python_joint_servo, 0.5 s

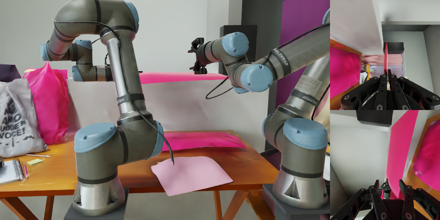R joints -2 -64 -144 3 24 110, 390 -22 426, 93 31 -18, -17 -9 -98, 65. L joints -60 -113 -83 -159 13 85, 623 204 361, 31 -95 0, 1 0 100, 5. Camera -734 139 447, 98 -4 -20, -4 -100 -1
right.servo_j([-0.040, -1.114, -2.506, 0.060, 0.425, 1.927])
right.gripper.move(0.065)
left.servo_j([-1.056, -1.968, -1.455, -2.776, 0.221, 1.480])
left.gripper.move(0.005)

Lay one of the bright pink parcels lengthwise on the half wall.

right.servo_j([-0.032, -1.133, -2.497, 0.099, 0.398, 1.930])
left.servo_j([-1.048, -1.929, -1.355, -2.917, 0.228, 1.483])
left.gripper.move(0.000)
